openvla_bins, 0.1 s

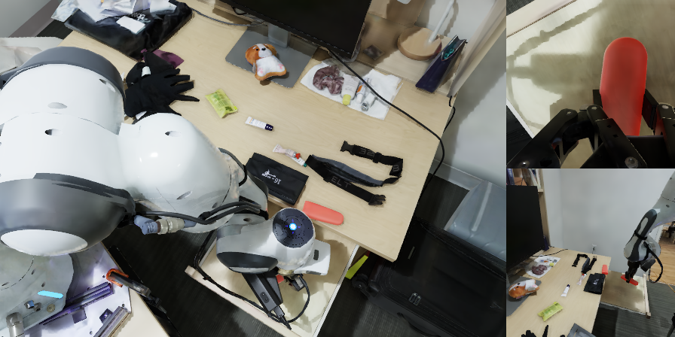R 73 255 931, 1 46 89, -56 -73 39, 41. Camera 931, 0 -45 -89

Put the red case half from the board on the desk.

128 128 128 128 128 128 3
